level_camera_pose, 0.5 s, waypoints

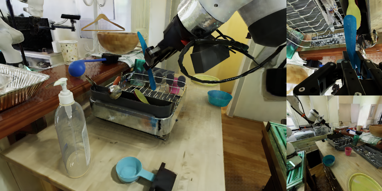R 24 125 457, -46 70 54, -70 8 -71, 14. Camera 396, 2 44 90, 100 -4 0
R506531364454570554430508429014

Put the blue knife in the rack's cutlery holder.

R505534363450567555432509427000
